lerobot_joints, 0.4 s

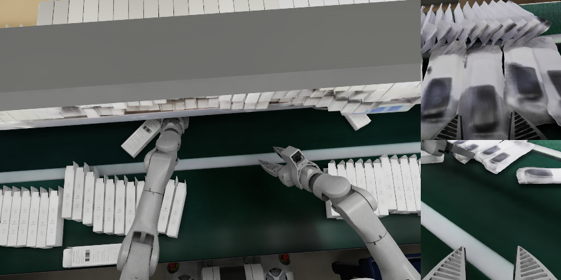R joints -68 -43 5 -141 39 -67 8, 455 -154 85, 58 40 -71, 58 -82 1, 60. L joints 34 11 17 -83 -23 41 13, 730 154 8, 80 -8 -59, -10 -100 0, 60. Camera 77 57 1313, 35 -1 -94, -7 -100 -2
{"right_j1.pos": -68.3, "right_j2.pos": -42.5, "right_j3.pos": 4.5, "right_j4.pos": -141.2, "right_j5.pos": 39.4, "right_j6.pos": -67.3, "right_j7.pos": 8.0, "right_grip.pos": 50, "left_j1.pos": 33.7, "left_j2.pos": 11.2, "left_j3.pos": 17.3, "left_j4.pos": -83.5, "left_j5.pos": -22.8, "left_j6.pos": 41.3, "left_j7.pos": 13.4, "left_grip.pos": 50}

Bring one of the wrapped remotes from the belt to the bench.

{"right_j1.pos": -68.3, "right_j2.pos": -42.5, "right_j3.pos": 4.5, "right_j4.pos": -141.2, "right_j5.pos": 39.4, "right_j6.pos": -67.3, "right_j7.pos": 8.0, "right_grip.pos": 51, "left_j1.pos": 33.6, "left_j2.pos": 11.1, "left_j3.pos": 17.3, "left_j4.pos": -83.3, "left_j5.pos": -22.8, "left_j6.pos": 40.9, "left_j7.pos": 13.4, "left_grip.pos": 50}
